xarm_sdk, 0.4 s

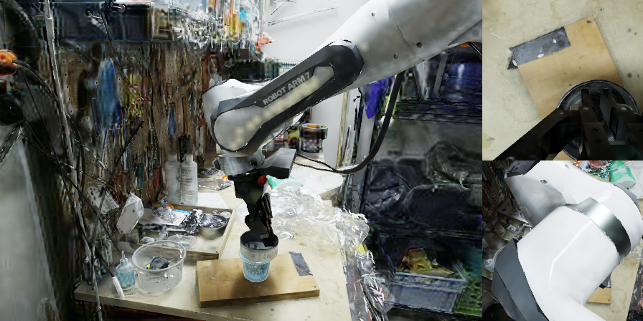R 539 -9 115, -31 -14 -94, -39 92 0, 16. Camera 209 528 506, 57 -75 -32, -79 -61 2
arm.set_servo_cartesian([538.7, -9.0, 114.6, -179.8, -19.9, -156.9])
arm.set_gripper_position(152)

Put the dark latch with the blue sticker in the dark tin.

arm.set_servo_cartesian([544.1, -4.4, 181.4, -180.1, -1.4, -156.9])
arm.set_gripper_position(148)
